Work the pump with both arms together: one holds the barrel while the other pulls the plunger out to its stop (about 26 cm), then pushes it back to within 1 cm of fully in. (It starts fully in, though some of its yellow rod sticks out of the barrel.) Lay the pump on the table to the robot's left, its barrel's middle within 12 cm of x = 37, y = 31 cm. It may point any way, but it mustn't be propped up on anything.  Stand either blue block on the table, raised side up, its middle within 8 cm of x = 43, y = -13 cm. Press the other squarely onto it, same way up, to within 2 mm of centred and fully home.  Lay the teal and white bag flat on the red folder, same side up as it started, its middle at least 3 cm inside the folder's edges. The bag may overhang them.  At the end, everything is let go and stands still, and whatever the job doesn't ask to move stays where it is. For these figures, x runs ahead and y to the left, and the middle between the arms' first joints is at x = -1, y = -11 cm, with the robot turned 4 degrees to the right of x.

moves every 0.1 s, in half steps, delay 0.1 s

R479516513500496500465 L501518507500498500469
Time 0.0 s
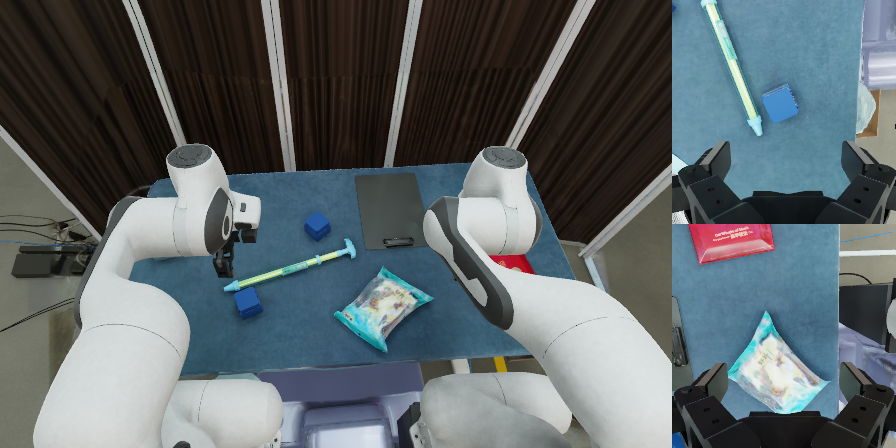C556 R572704361500600496501496400085e575617246 L445701361501600499503499400085e449616243

R458532528500494500465 L500534516500494500469
R438548541500492500468 L500552521500492500473
R441550536498494501477 L500552518500492500482
R437556537497494503486 L501560520497490500492
R433558539497494503494 L503562521497488500500
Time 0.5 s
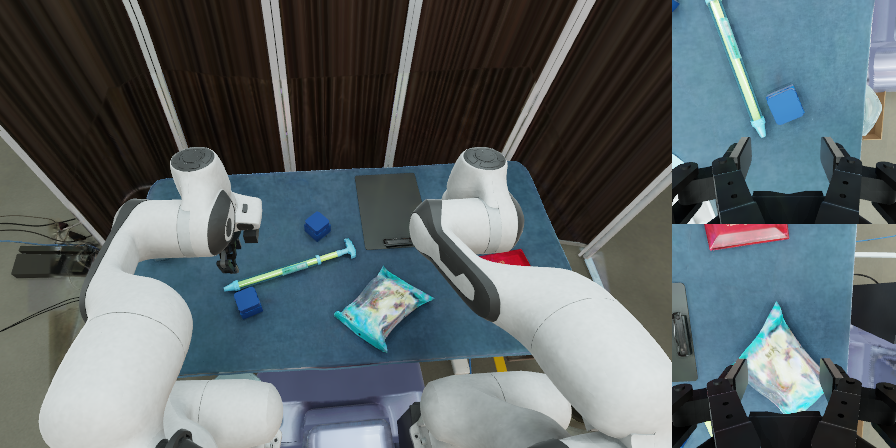C556 R566708365502600498506498400053e575614251 L445706363500600500505500400054e449615246

R426560546497494503500 L503566524500488500500
R438550538 L503558519500490500500
R436550542497496503500 L503560519498488501500
R433552545498496504500 L504560520498488501500
R426556552500494503500 L504564523500488500500
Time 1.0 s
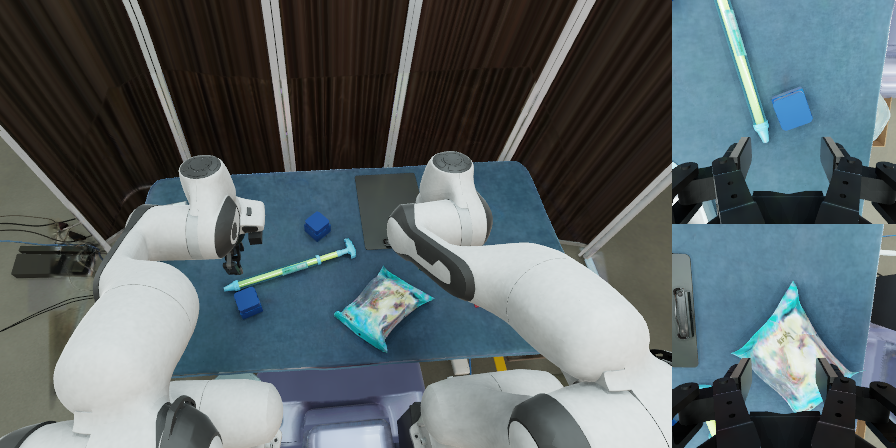C556 R556717372502600498512498401050e574611263 L445714367500600500510500401054e449612253

R435548541 L503556519499490498500
R433550542497496503500 L503560519499488498500
R430554545497496503500 L504562520499488498500
R426558549497494503500 L504566523499486498500
R436550542 L506558519499488498500
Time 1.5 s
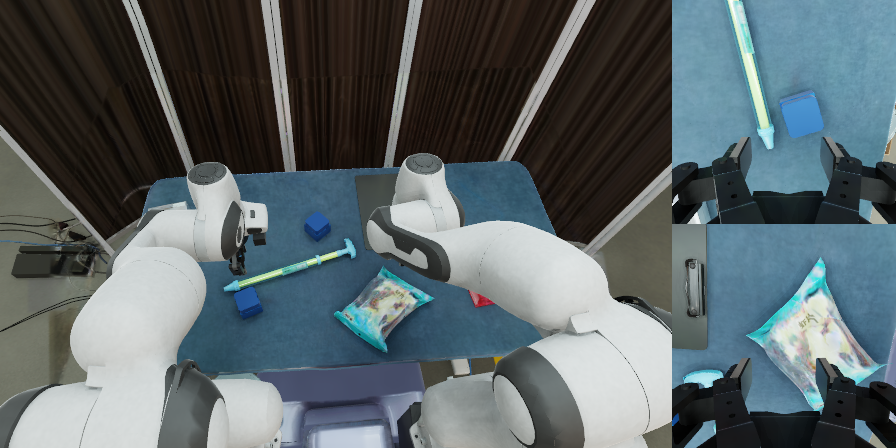C556 R545725379502600500517499401050e571609276 L445723371500600500515500401054e449610262

R433554542497496503500 L506560519497488500500
R432556546497496503500 L507562520499488498500
R427560550498494501500 L507566523500488500500
R439552543 L506558519499490498500
R439556545497494500500 L504560520499488498500
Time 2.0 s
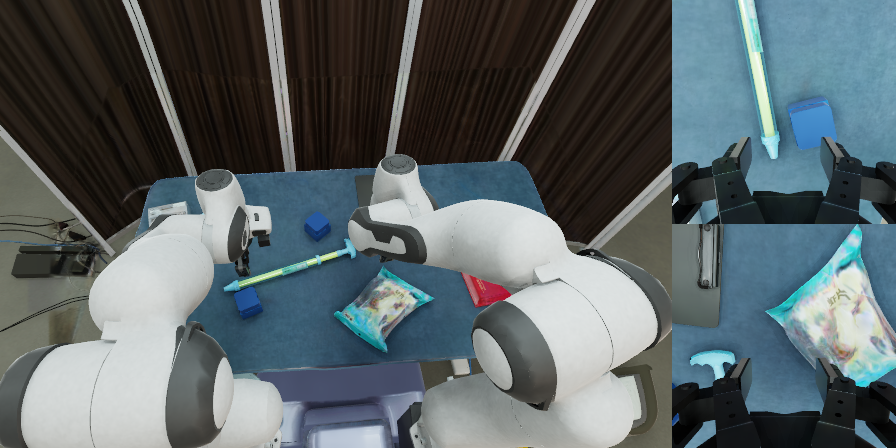C556 R533733386500600499522499402050e568609290 L445731374500600500520500402054e449609272

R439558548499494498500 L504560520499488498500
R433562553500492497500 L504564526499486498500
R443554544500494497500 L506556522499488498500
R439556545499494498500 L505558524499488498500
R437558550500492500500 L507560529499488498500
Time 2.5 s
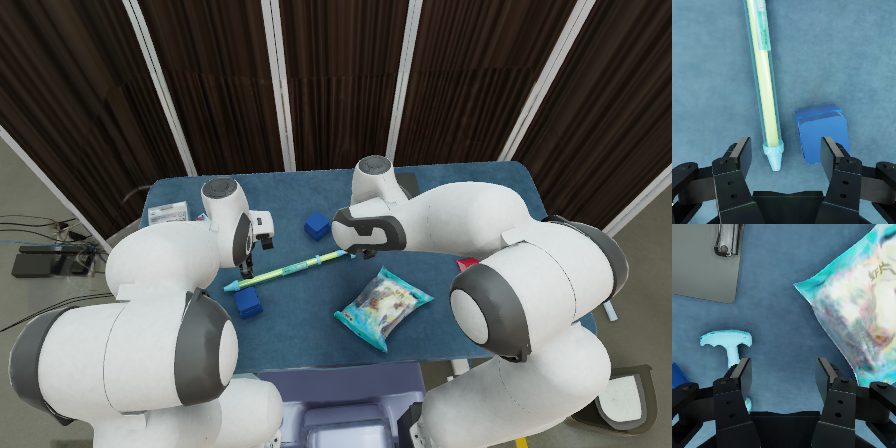C556 R523741392500600499527499404050e564612304 L445740377500600500525500403054e449608282

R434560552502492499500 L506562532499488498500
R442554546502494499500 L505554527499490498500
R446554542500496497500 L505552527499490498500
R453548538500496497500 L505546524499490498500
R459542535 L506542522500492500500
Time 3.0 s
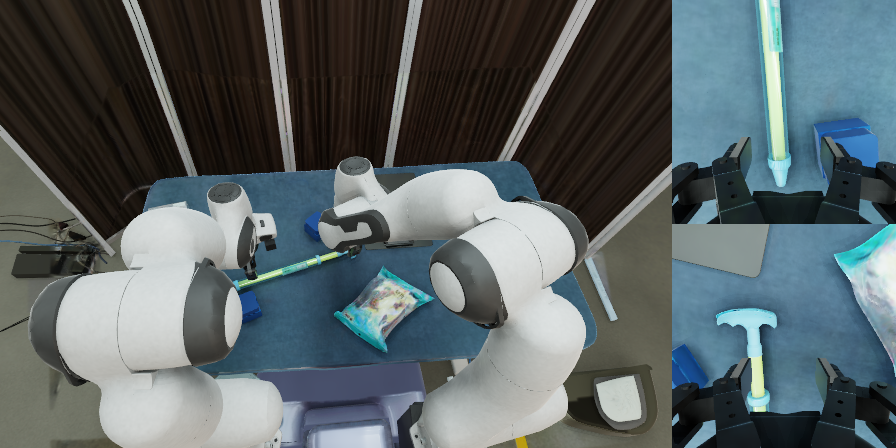C556 R513749399500600499531499405050e560617316 L445748380500600500530500404054e448609292

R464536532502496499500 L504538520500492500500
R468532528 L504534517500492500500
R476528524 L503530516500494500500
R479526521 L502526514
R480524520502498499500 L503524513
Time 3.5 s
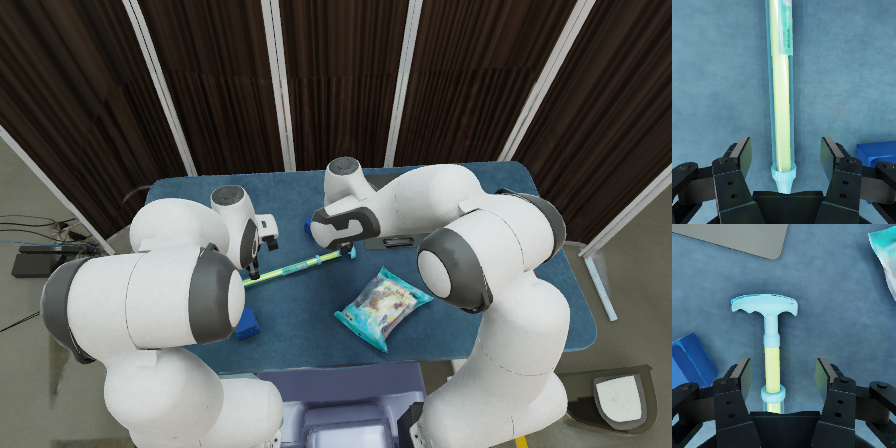C556 R507753403500600499534499406050e558621322 L446753382500600500532500405054e448611298

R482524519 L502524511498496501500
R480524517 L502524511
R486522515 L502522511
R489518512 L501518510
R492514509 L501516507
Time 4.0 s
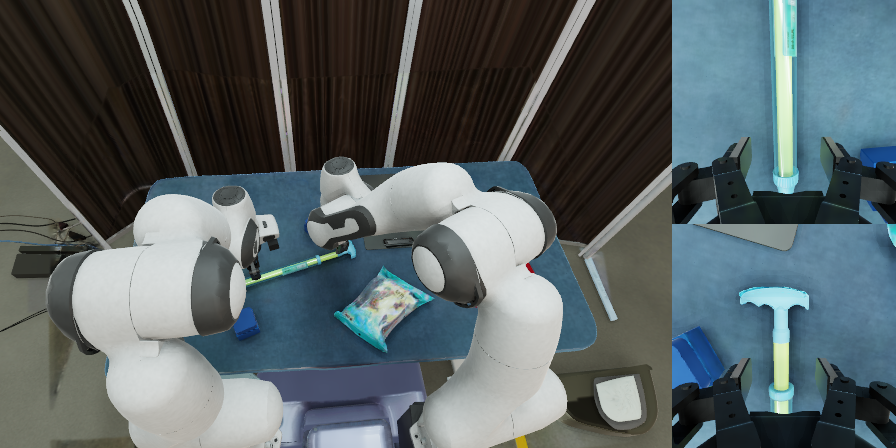C556 R505755404499600499535499406050e556623325 L446755383500600500533500406054e448611300

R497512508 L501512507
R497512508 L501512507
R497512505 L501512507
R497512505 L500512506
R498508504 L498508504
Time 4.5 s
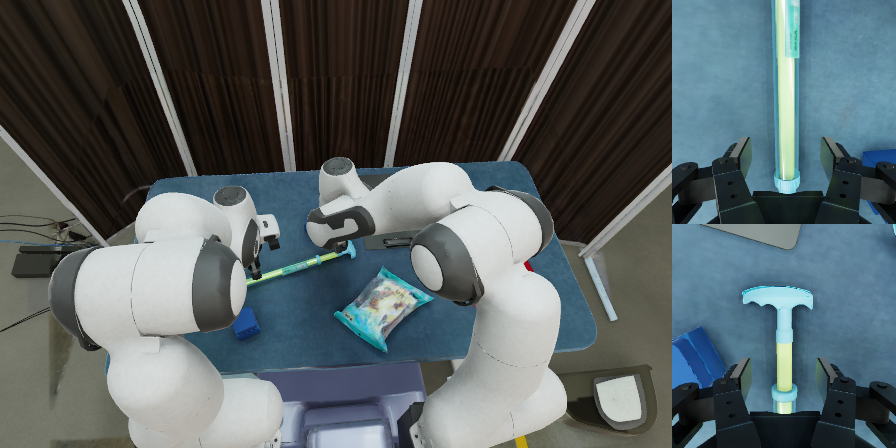C556 R504756405500600499535500406050e556624326 L446756384500600500534500406054e448612301

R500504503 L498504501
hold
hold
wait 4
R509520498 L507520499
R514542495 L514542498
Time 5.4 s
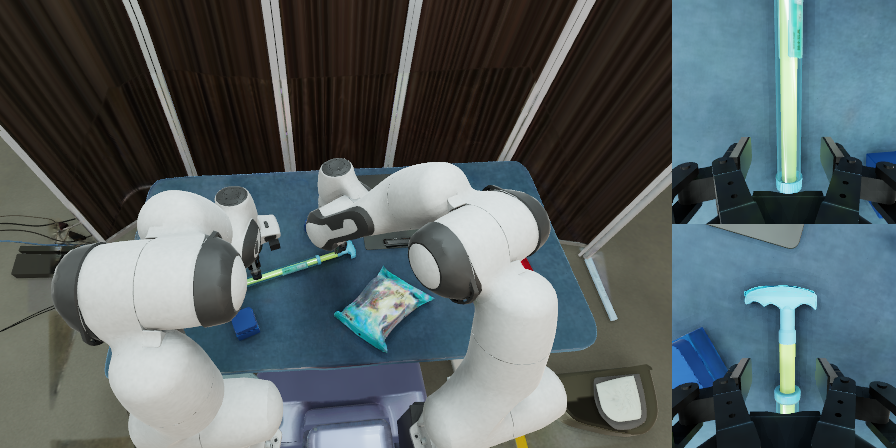C556 R504757406500600500534500406050e555625327 L446757384500600500534500406054e448612304

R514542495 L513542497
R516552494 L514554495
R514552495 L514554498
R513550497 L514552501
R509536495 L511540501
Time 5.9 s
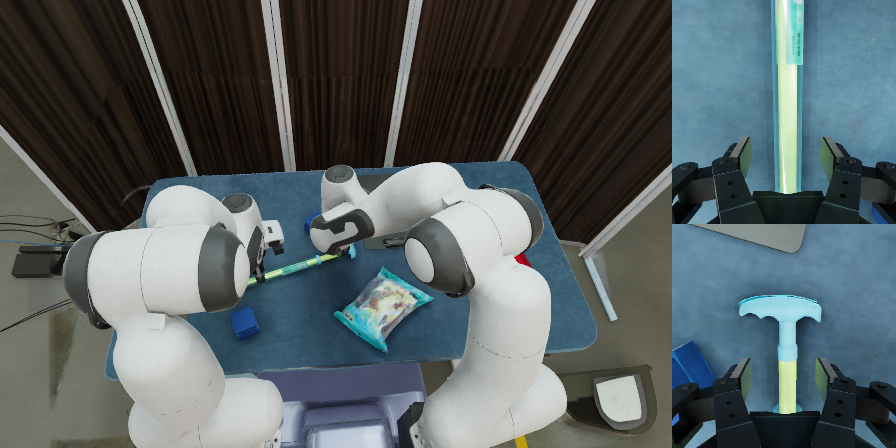C556 R506764406500600500534500406050e555627330 L448764384500600500534500406054e448614309

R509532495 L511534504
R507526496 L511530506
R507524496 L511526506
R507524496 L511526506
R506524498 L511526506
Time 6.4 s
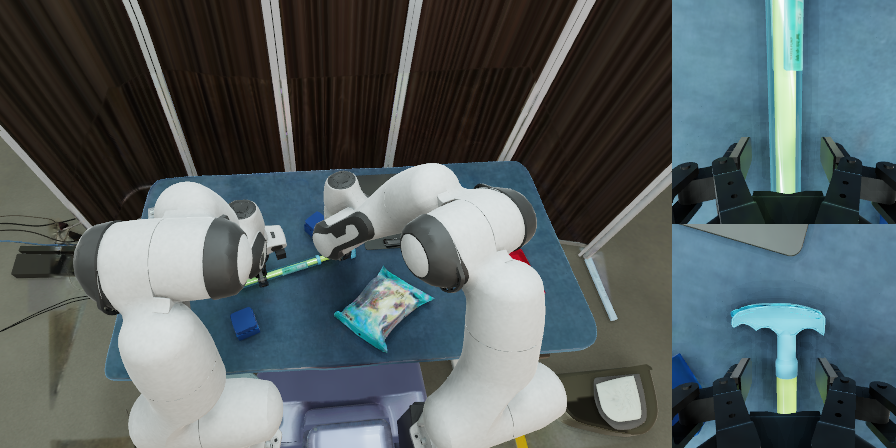C556 R508769407500600500534500406050e554630333 L449769384500600500534500406054e447617314

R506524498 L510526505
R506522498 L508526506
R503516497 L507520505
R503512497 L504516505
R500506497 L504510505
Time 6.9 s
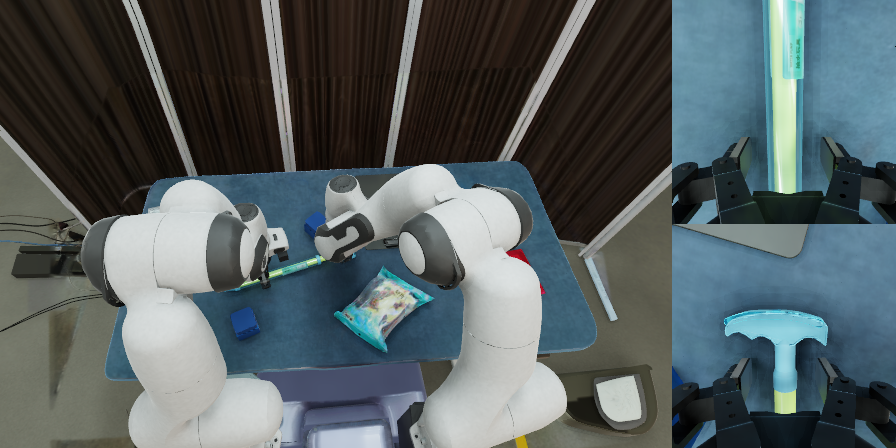C556 R508773406500600500534500406050e554631335 L450772384500600500534500406054e448618318

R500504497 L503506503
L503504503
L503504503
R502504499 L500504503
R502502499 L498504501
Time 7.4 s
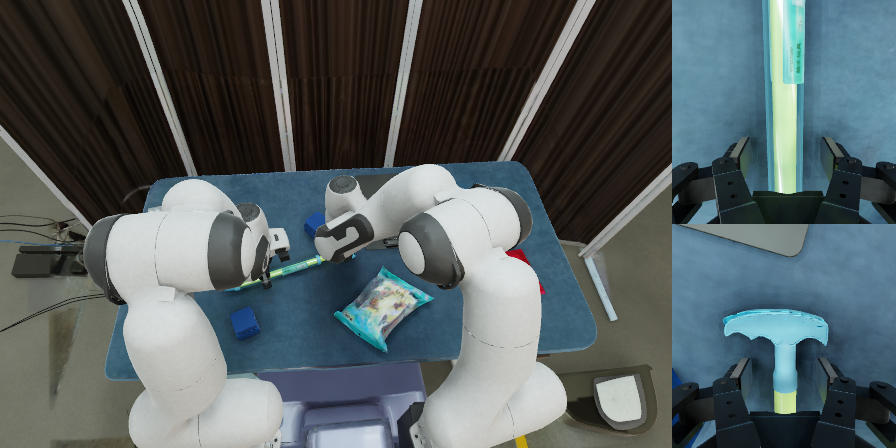C556 R508773406500600500535500406050e554631335 L451773385500600500534500406054e448619318

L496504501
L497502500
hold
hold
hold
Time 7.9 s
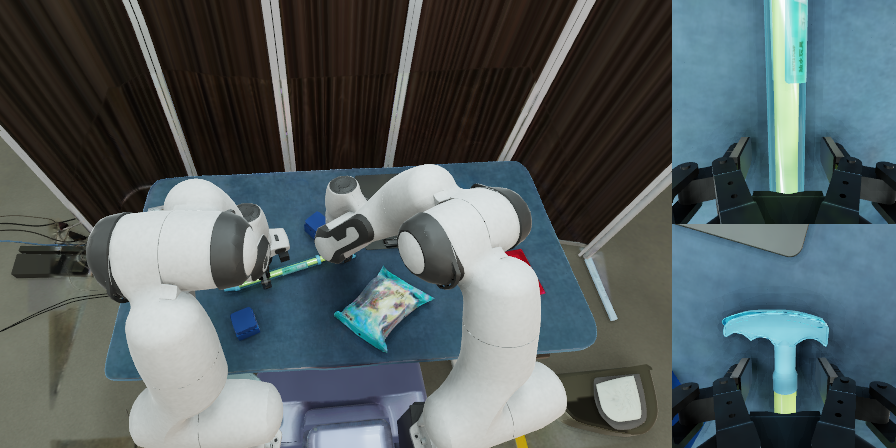C556 R508773406500600500534500406050e554631335 L451773385500600500534500406054e448619319

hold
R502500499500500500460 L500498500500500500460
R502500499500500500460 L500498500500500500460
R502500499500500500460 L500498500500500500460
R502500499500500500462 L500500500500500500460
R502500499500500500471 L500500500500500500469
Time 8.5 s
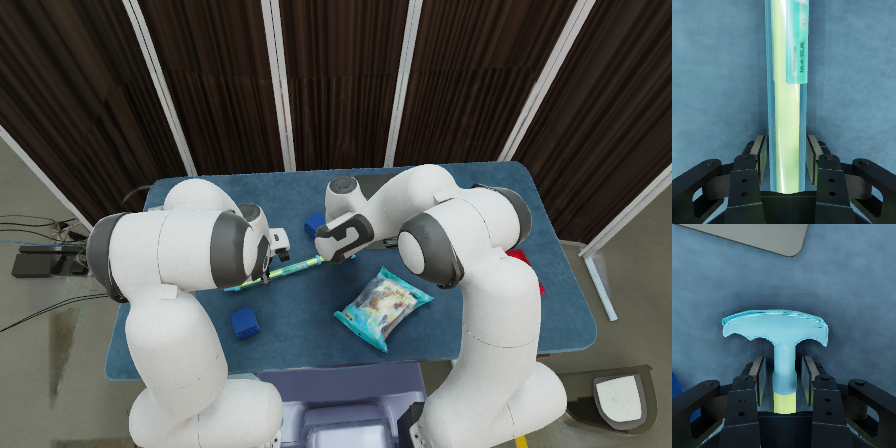C556 R508773406500600500534500406025e554631335 L451773385500600500534500406028e448619319

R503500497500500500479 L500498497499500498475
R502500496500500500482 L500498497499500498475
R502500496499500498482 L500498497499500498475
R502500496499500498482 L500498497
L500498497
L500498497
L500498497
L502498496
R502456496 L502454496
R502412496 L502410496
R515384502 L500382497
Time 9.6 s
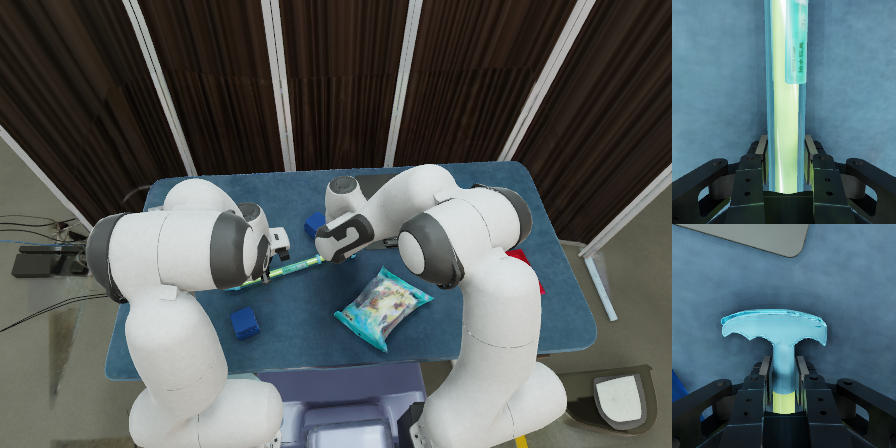C556 R509772407501600500534500406017e554630334 L451772385500600499535500406025e448618317

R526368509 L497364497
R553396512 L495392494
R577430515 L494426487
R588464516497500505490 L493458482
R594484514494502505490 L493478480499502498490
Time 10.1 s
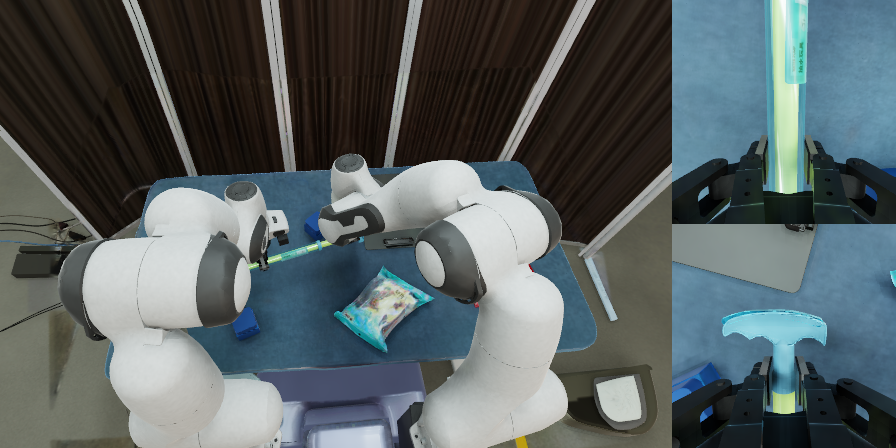C556 R515755410503600502534501406017e559623326 L452755387500600500534500406025e449612304

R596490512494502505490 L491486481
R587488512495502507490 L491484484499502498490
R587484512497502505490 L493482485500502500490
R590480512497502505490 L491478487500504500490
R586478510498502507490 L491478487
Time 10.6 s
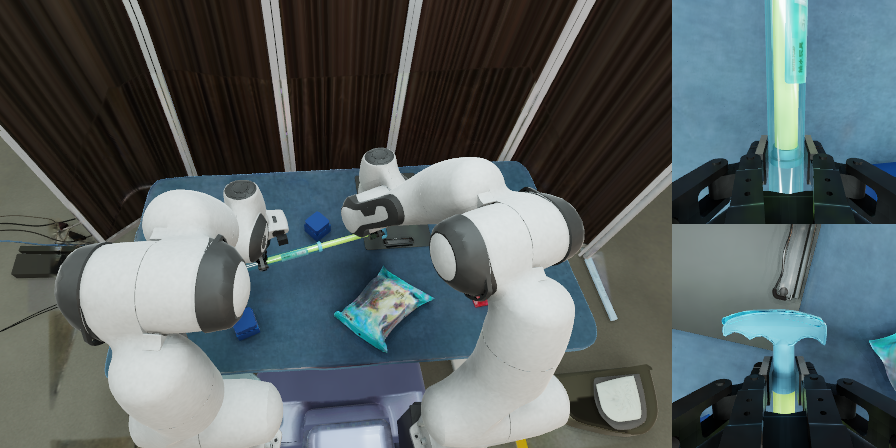C556 R533754414503600501531500405017e564621325 L452754387500600500532500405025e449612302

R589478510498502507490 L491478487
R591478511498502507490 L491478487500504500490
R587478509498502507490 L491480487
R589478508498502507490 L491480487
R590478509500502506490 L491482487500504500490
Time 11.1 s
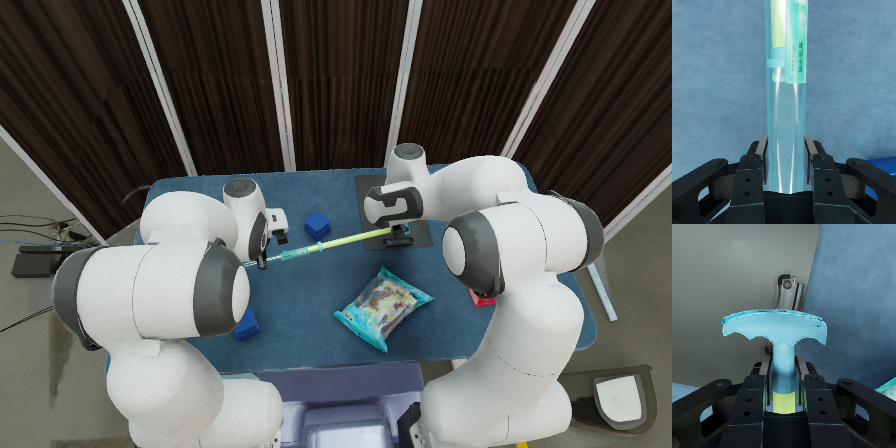C556 R550753416503600500528500404017e569620324 L452752387500600500529500404025e449611300

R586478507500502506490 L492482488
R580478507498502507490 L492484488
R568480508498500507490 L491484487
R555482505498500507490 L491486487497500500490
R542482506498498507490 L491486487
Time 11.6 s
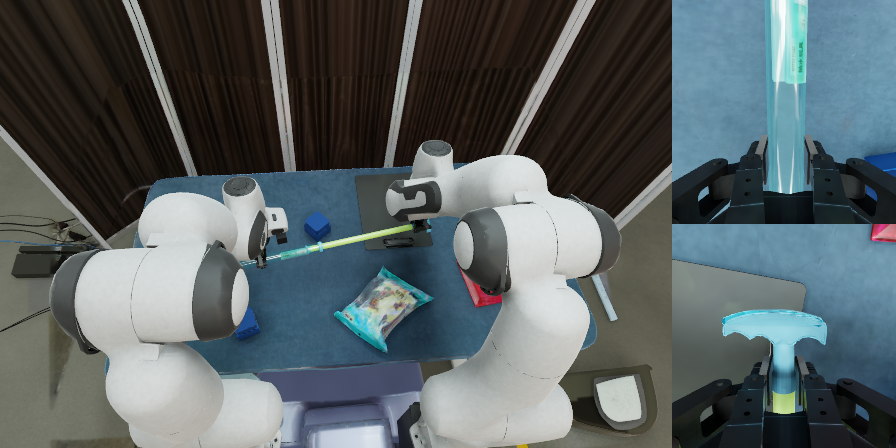C556 R566752418503600501526500403017e573620323 L452751387500600501526501403025e449611299

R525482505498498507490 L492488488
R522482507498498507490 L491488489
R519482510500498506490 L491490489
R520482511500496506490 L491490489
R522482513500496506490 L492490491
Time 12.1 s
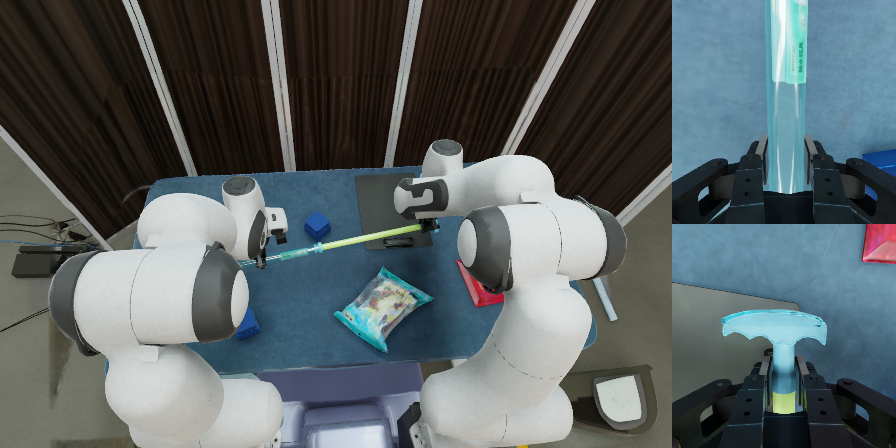C556 R571752418503600500525499403017e574619323 L451750386500600500525500403025e449611299

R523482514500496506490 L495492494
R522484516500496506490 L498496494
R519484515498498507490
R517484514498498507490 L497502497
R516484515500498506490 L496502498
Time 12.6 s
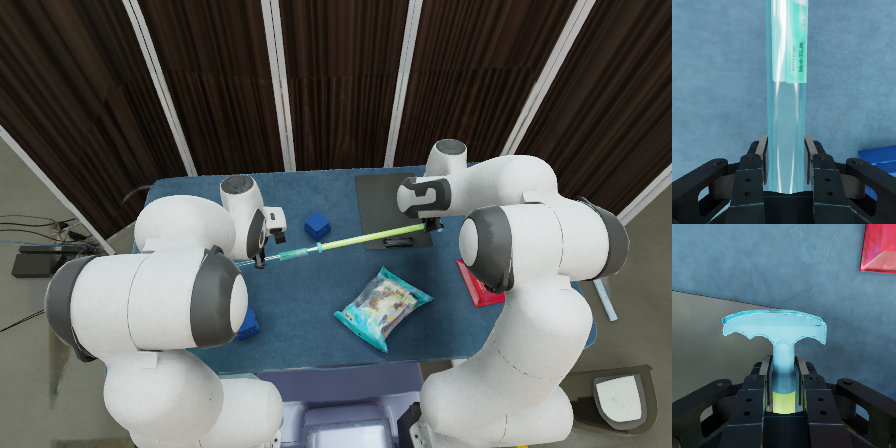C556 R573751418503600500525499403017e575619323 L451749386500600499526499403025e449610297

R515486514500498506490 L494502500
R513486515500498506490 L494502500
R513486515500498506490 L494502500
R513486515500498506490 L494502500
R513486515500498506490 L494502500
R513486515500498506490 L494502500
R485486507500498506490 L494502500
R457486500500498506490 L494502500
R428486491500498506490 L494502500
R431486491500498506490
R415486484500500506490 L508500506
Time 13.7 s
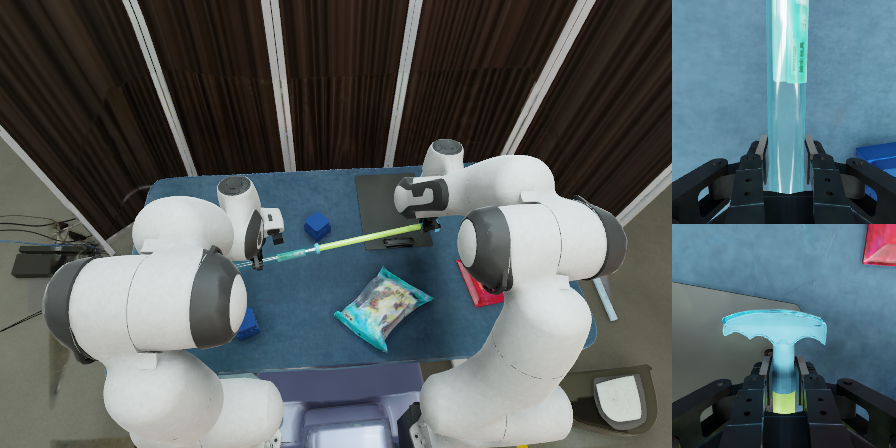C556 R570751418503600500526499404017e574619323 L449749385500600499527499404025e449610297

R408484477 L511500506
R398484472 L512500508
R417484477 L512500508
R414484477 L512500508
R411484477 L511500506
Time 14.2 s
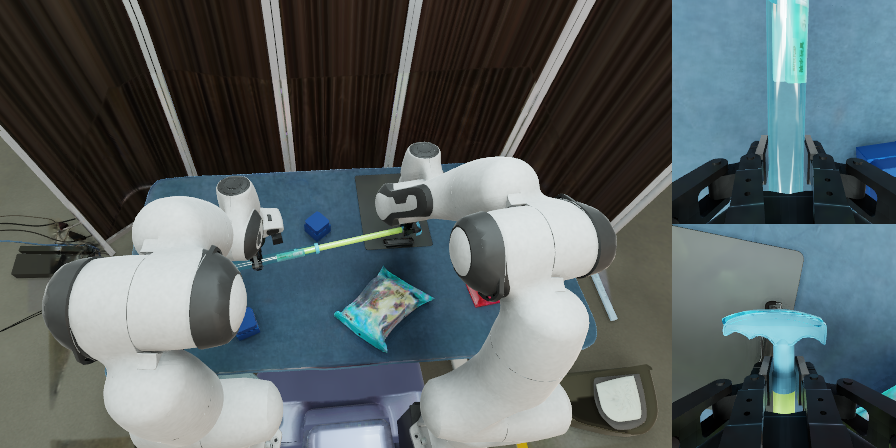C556 R555751414502600499527499404017e570619321 L450749385500600499528499404025e449610297

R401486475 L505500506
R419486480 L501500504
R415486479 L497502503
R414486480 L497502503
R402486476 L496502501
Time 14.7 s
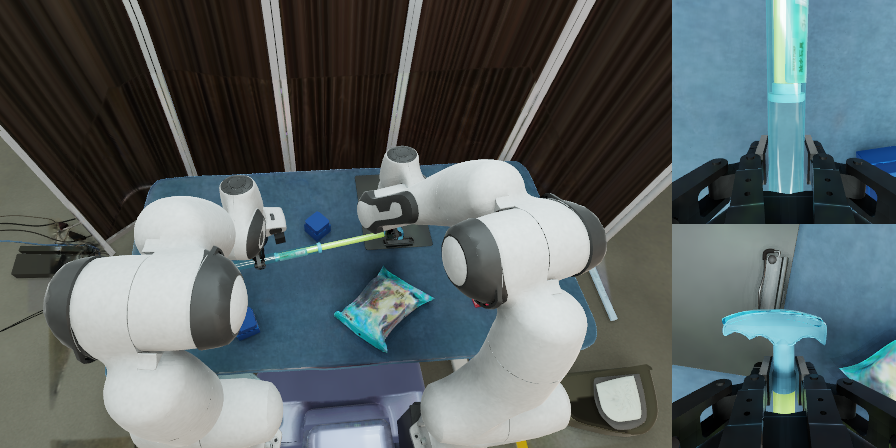C556 R542751410502600499526499404017e567618320 L451749385500600499527499404025e449610297

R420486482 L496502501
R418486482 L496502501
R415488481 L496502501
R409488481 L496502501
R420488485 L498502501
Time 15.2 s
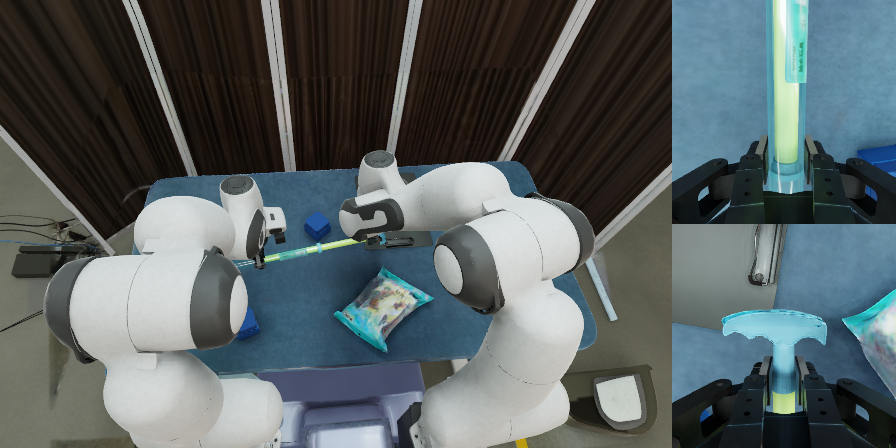C556 R528751406501600499526499403017e563618319 L451749385500600499527499404025e449610297

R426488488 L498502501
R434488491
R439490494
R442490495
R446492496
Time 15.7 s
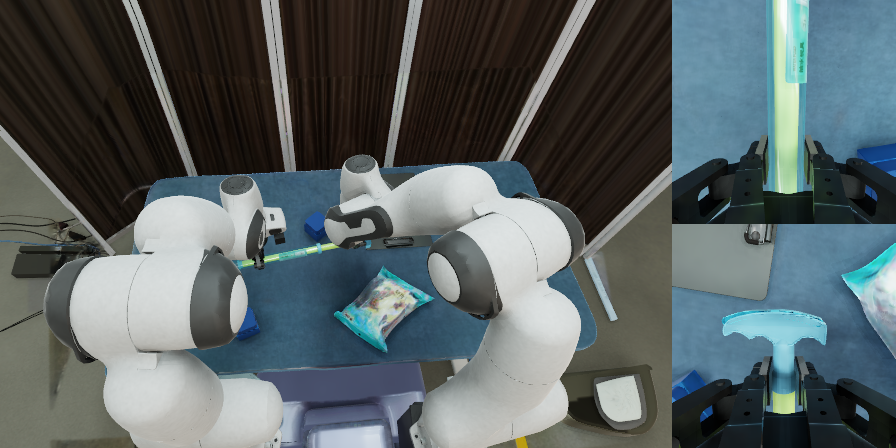C556 R518750403501600500525500403017e561618318 L451749385500600499526499403025e449610297

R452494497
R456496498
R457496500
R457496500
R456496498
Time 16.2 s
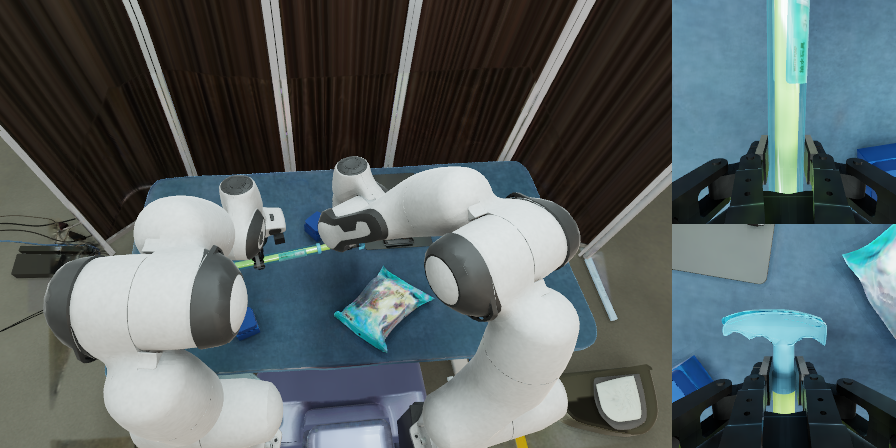C556 R513750401501600501525500403017e559618318 L450749385500600499526499404025e449610297

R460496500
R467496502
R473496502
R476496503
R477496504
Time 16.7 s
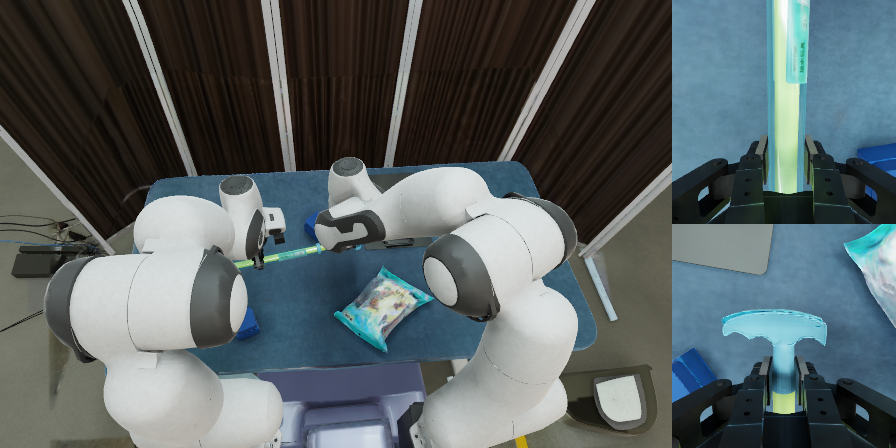C556 R511750401501600501525501403017e559618318 L450749385500600499526499404025e449610297

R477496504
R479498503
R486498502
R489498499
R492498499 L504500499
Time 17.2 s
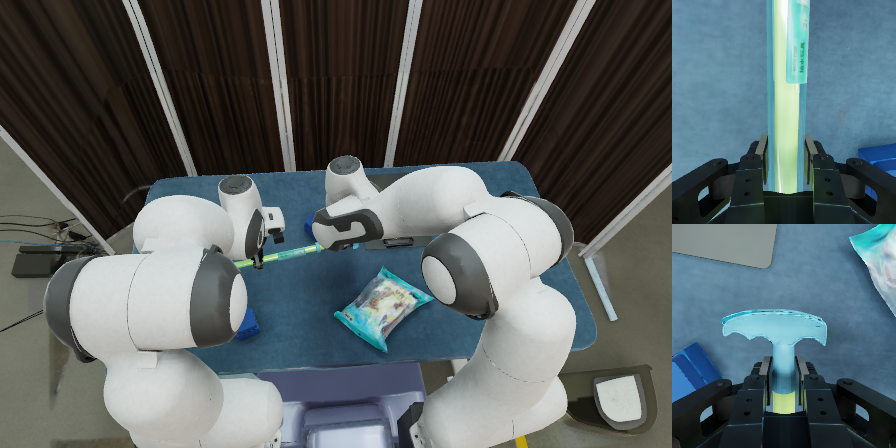C556 R509750402501600501526500403017e558619319 L450749385500600499527499404025e449610297

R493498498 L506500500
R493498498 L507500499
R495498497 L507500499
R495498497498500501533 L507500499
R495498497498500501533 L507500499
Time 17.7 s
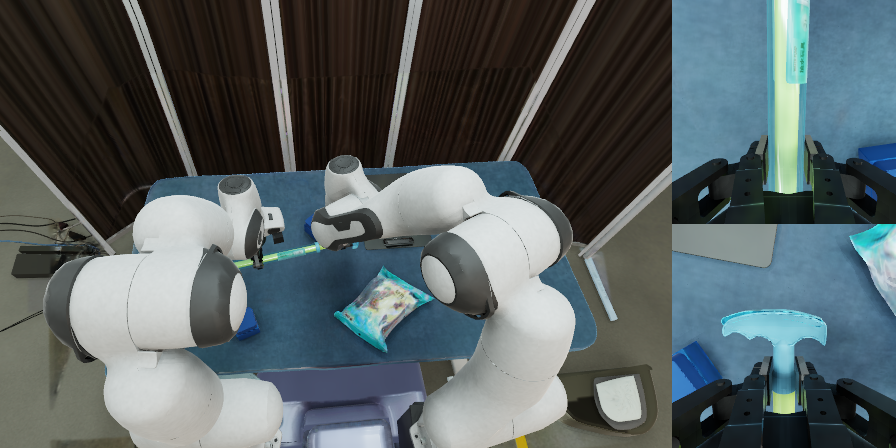C556 R509750402501600500526500403017e558619319 L450749385500600499528499404025e449611297

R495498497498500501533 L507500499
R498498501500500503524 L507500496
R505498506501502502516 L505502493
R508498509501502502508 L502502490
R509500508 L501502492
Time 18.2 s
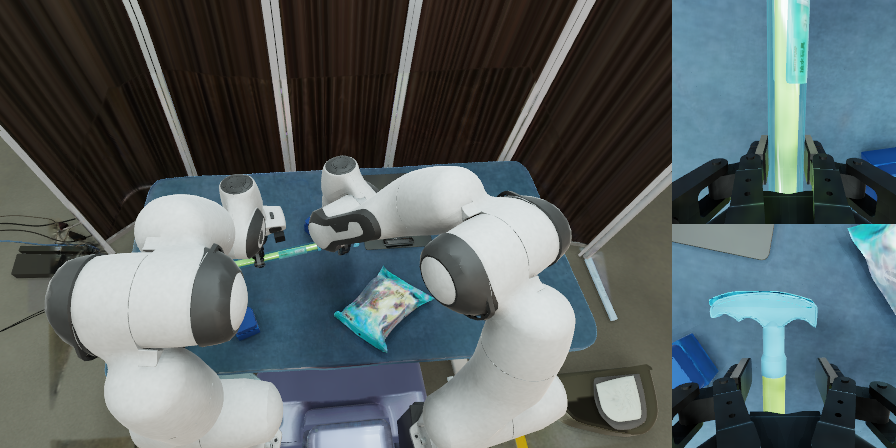C556 R507750400501600499527499404050e558619319 L451749387500600500528500404025e449611297

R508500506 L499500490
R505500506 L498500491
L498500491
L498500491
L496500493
